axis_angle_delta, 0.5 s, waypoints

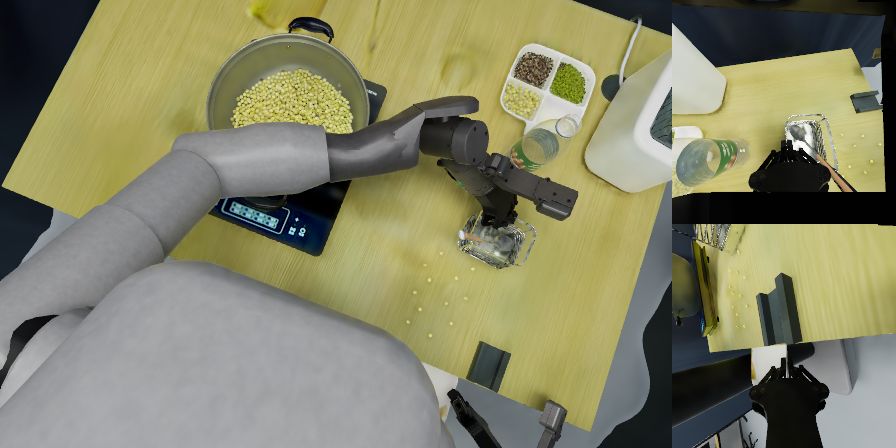R 47 -279 -24, 47 60 -64, -14 -67 -73, 3. L 370 -239 94, -6 -65 -76, -100 9 0, 2. Camera 133 -8 887, 14 6 -99, 37 -93 0

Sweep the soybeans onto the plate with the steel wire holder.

right position: 0.0 0.0 0.0; rotation: -0.24 -0.93 0.28 0.1; gripper: 0.0
left position: -0.2 0.2 0.3; rotation: 0.89 0.13 0.43 0.6; gripper: 0.0
